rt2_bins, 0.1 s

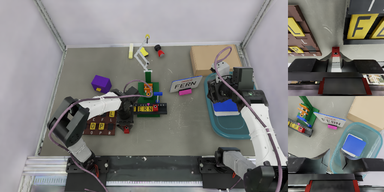R 272 -265 200, 64 31 -71, 44 -90 0, 39. L 178 133 23, 0 -1 -100, -1 -100 1, 25. Camera -167 8 959, 49 4 -87, 1 -100 -4

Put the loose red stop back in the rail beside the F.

0 128 128 128 128 128 128 144 129 128 135 128 128 128 216
